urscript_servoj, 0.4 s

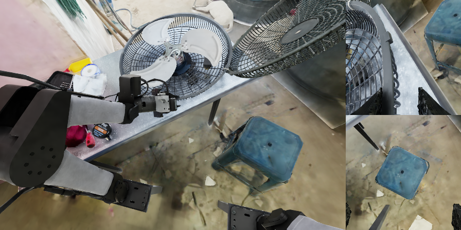R joints -41 90 111 -89 -19 -38, 276 -391 310, 48 2 -88, 1 -100 -1, 94. L joints -1 97 33 21 49 70, 345 94 64, 46 -77 -44, -83 -21 -51, 32. Camera 57 -2 557, 42 18 -89, 20 -97 -10
servoj([-0.7130, 1.5713, 1.9429, -1.5605, -0.3248, -0.6623]) # right
rq_move(0) # right
servoj([-0.0092, 1.6944, 0.5795, 0.3659, 0.8582, 1.2287]) # left
rq_move(168) # left

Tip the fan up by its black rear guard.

servoj([-0.0240, 1.7251, 0.6022, 0.3962, 0.8052, 1.1804]) # left
rq_move(255) # left
